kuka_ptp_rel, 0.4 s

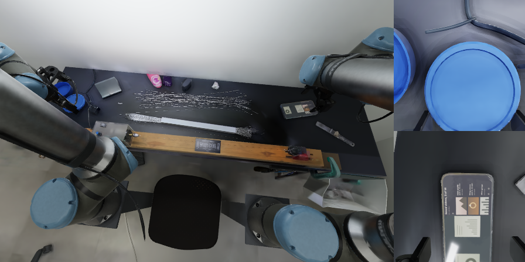R joints -95 -104 -118 -48 92 69, 479 -481 65, 0 0 -100, -97 -26 0, 87. L joints -37 -103 -130 -36 92 73, 362 573 14, 0 0 -100, -34 -94 0, 86. Camera 49 -38 671, 38 3 -93, 10 -99 1

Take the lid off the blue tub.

R: GRIP(87.6)
L: PTP_REL {A1 0.00, A2 -0.89, A3 -0.29, A4 1.23, A5 0.00, A6 0.00}
L: GRIP(71.8)
